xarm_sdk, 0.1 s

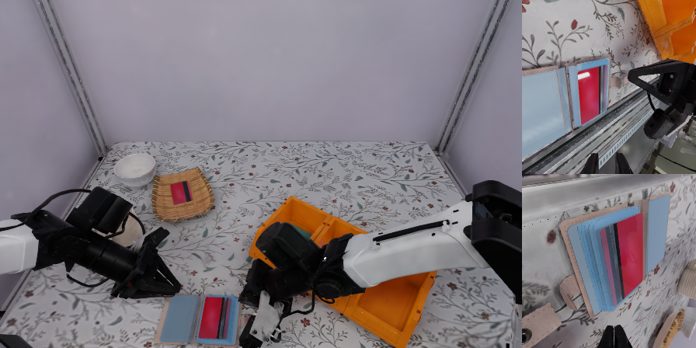R 175 50 50, 13 68 -73, 13 71 69, 0. L 159 182 111, -3 -74 -67, 3 -67 74, 12. Camera -165 -3 668, 76 3 -65, 3 -100 -2
right.set_servo_cartesian([175.3, 50.1, 50.4, 136.5, 0.1, 169.3])
right.set_gripper_position(0)
left.set_servo_cartesian([159.1, 181.5, 110.7, 131.9, 2.5, -0.3])
left.set_gripper_position(112)

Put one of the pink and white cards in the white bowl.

right.set_servo_cartesian([175.2, 50.1, 50.5, 136.5, 0.0, 169.3])
left.set_servo_cartesian([145.3, 173.5, 96.9, 131.0, 0.9, -0.7])
left.set_gripper_position(110)
